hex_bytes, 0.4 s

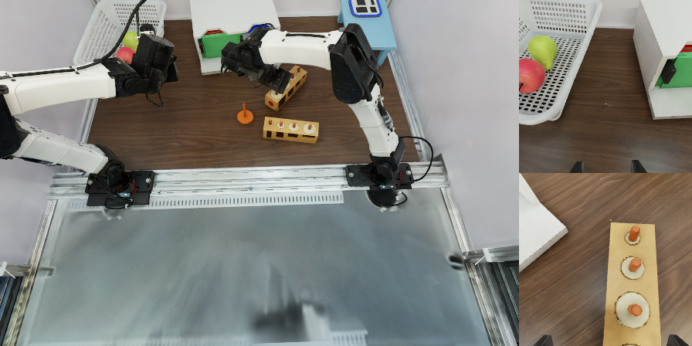R 53 651 617, 37 75 55, 82 2 -57, 74. L -297 575 600, -15 51 85, 99 2 16, 29. Camera 746, 0 92 39, 100 0 0

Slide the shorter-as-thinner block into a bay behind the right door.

7DB8388177CC81382B290800800800800800800A8F
